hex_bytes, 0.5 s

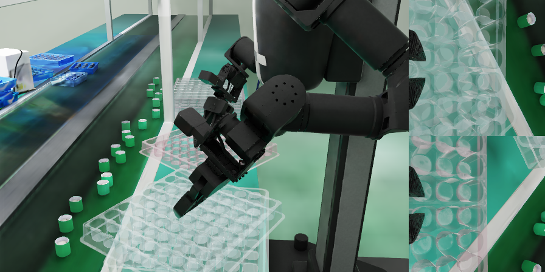R -15 546 1241, -44 78 -44, -71 0 71, 20. L -48 508 802, -47 82 34, 59 1 81, 20. Camera 582, 0 38 93, 100 0 0

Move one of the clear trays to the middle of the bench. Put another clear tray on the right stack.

7F97FD89A800800800CB27F580389F800800800CAA
